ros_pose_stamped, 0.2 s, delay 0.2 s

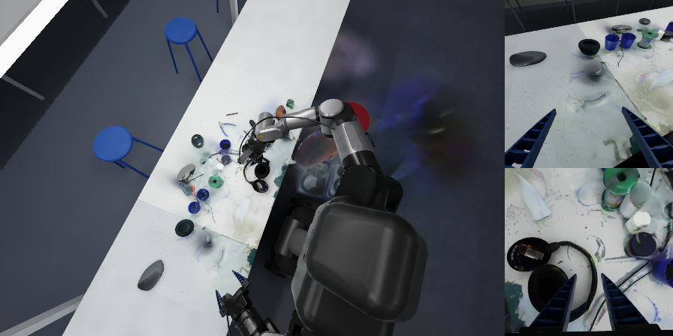R 397 -259 86, 13 39 -91, 96 -29 1, 39. L 252 298 137, 79 -25 -56, -30 -95 1, 101. Camera 264 -15 1053, 10 -22 -97, -91 -41 0
right_pose: {position: {x: 0.3968, y: -0.2591, z: 0.0856}, orientation: {x: -0.786, y: -0.582, z: -0.171, w: 0.123}}
right_gripper: {position: 0.0390}
left_pose: {position: {x: 0.2522, y: 0.2982, z: 0.1370}, orientation: {x: 0.873, y: -0.133, z: 0.463, w: 0.075}}
left_gripper: {position: 0.1010}

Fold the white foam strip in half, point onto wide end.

right_pose: {position: {x: 0.3969, y: -0.2704, z: 0.0861}, orientation: {x: -0.791, y: -0.575, z: -0.172, w: 0.121}}
right_gripper: {position: 0.0384}
